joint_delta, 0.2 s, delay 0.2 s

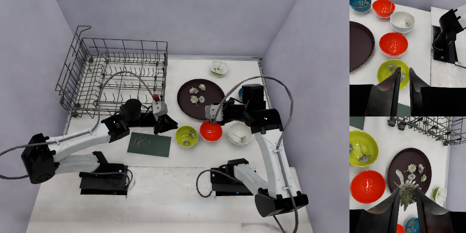R joints 11 53 68 -64 -39 -84, 203 -176 286, 36 72 -59, 80 9 60, 26. L joints -51 63 38 14 29 -2, 155 -27 233, 14 -98 -17, -98 -17 14, 13. Camera -199 -21 976, 47 0 -88, 4 -100 2

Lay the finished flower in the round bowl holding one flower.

R474508488469594581495 L451406432383339470501
